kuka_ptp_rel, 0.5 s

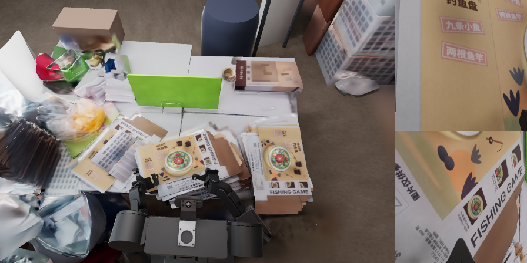R joints -10 19 35 -109 26 37 53, 400 -81 130, 73 16 -66, 68 -13 72, 0. L joints -13 -3 13 111 30 9 -58, 344 256 102, 69 -15 -71, 25 -87 43, 99. Camera -101 -35 1410, 51 2 -86, 5 -100 1

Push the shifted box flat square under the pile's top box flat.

R: PTP_REL {A1 -3.55, A2 -8.03, A3 5.71, A4 5.95, A5 3.78, A6 0.19, A7 0.62}
L: GRIP(99.1)
